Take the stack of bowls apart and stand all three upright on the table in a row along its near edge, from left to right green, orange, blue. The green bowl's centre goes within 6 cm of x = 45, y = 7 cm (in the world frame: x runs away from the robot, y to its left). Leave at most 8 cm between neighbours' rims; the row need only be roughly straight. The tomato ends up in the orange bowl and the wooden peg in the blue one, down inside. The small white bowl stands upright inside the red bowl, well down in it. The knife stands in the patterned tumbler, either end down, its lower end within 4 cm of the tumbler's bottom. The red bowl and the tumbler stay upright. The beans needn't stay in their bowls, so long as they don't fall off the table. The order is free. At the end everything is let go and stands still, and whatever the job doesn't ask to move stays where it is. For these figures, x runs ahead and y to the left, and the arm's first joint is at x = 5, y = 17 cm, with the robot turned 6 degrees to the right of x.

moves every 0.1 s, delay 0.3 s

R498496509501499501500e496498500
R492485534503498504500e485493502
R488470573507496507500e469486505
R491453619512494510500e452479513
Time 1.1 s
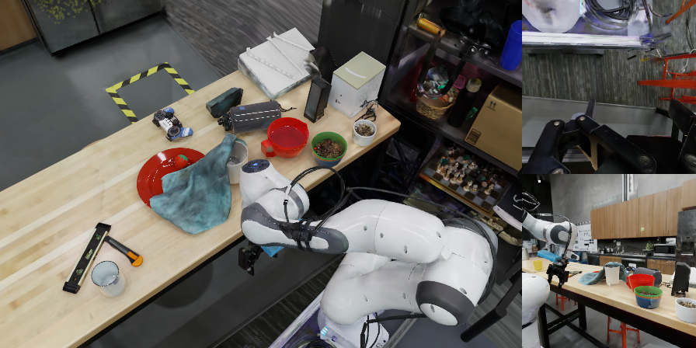C556 R503804374506594466429480433088e595709333

R494460601509496507500e456480515
R507455624511495505500e448477526
R526453644514494502500e444476537
R524462617511494501500e455481533
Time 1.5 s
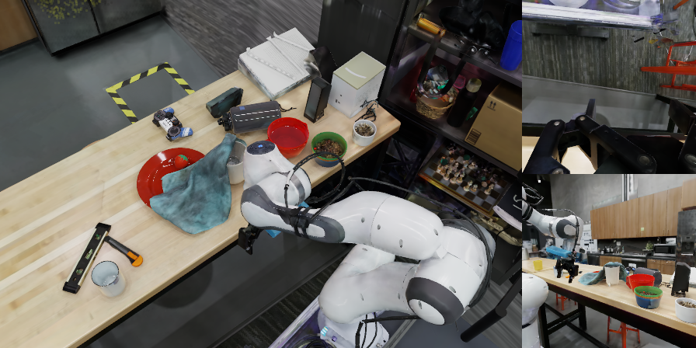C556 R501793400497597477433480428088e587706334

R543459628512495499500e454483541
R558460627512494496500e459486546
R547469597510495495500e469490537
R551470588509496495500e475492537
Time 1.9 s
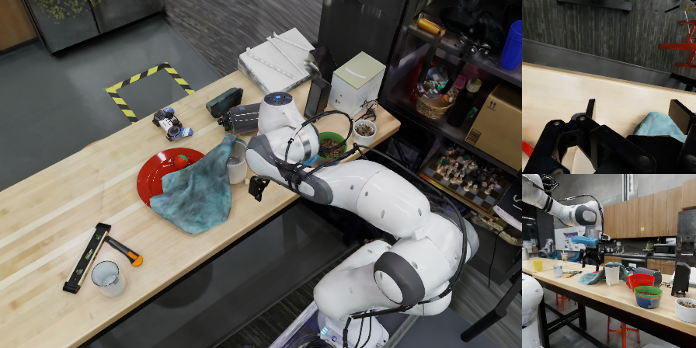C556 R511782436495599490437489424088e576702340

R540478565506497495500e482495530
R527483544505497496500e488497521
R514489526503498497500
R505492514502498498500
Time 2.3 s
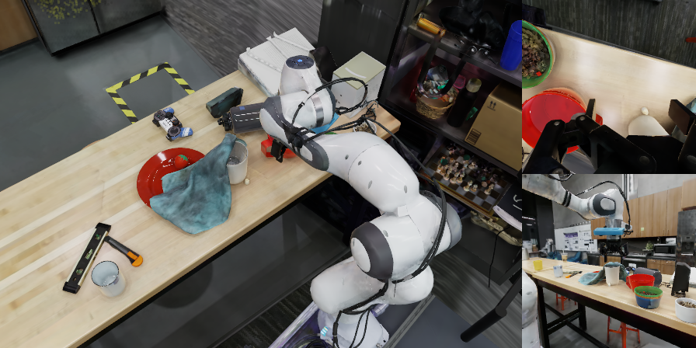C556 R525775458498600498438497422088e570700347

R502494509
R502494507
R502494507
R502495506
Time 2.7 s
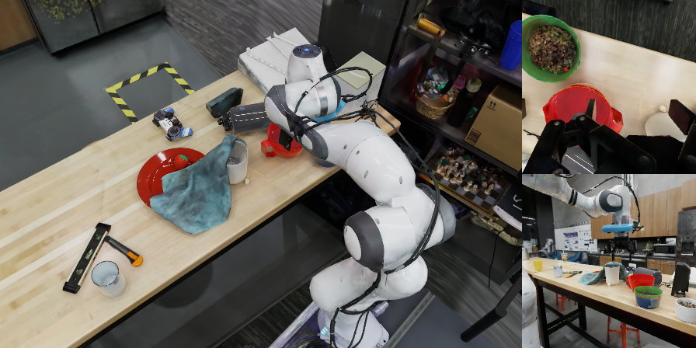C556 R528774463499600499439499421088e568699350

R501497504
R501499502
hold
hold
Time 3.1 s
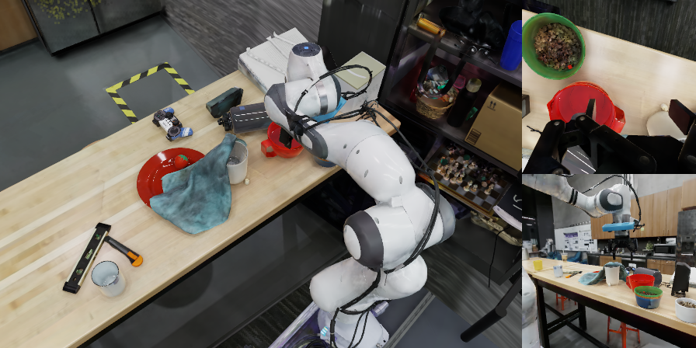C556 R528772465500600501440500420088e568699351

hold
hold
hold
R510500501502500498460
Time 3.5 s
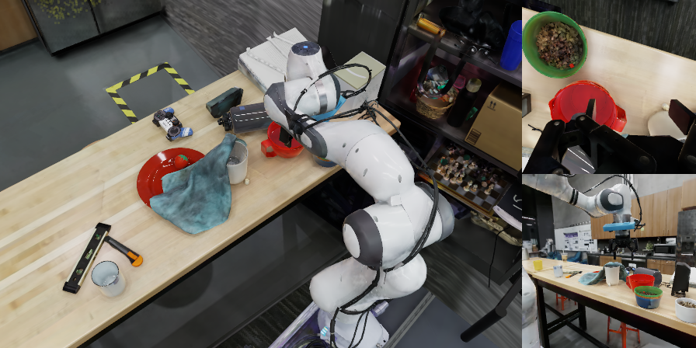C556 R528772465500600501440501420088e568699351

R518500503504500496460
R531500506507500494460
R539500508511500493460
R541508508512500493460
R541517505513500494469
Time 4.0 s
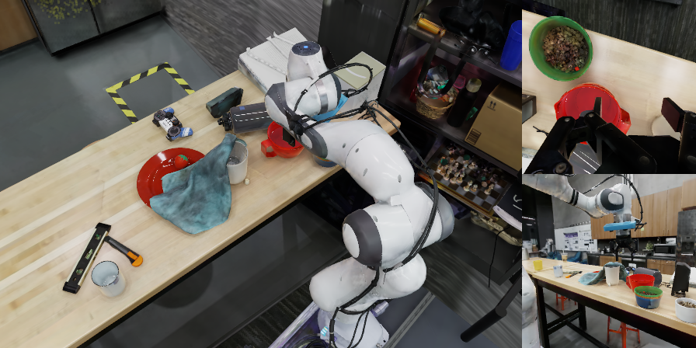C556 R533772467505600502440505420065e568699350

R532531500511499495479
R525541498509499497488
R516548495507499499500
R510549494506500500500
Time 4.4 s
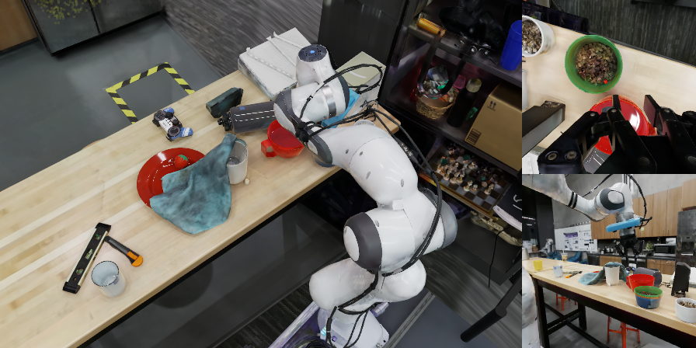C556 R546776472514598513441519422024e568699348

R505537494504500501500
R502533494504501501500
R500528496503502502500
R499527497503502502500
